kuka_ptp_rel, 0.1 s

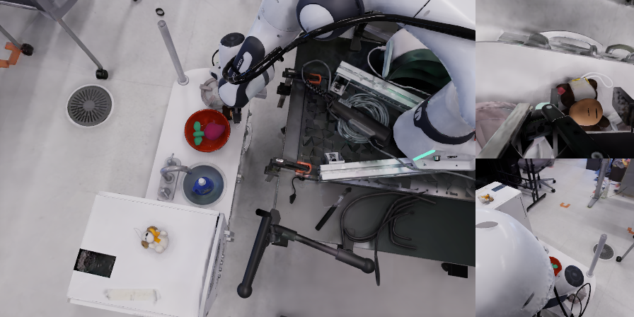R joints -24 80 9 -91 9 162 -45, 503 -93 24, -8 25 -96, -25 93 26, 59. Camera 396 396 1221, 6 -26 -96, -98 -21 0

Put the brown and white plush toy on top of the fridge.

PTP_REL {A1 -0.14, A2 0.04, A3 0.11, A4 -0.10, A5 0.01, A6 0.26, A7 -0.07}
GRIP(18.1)
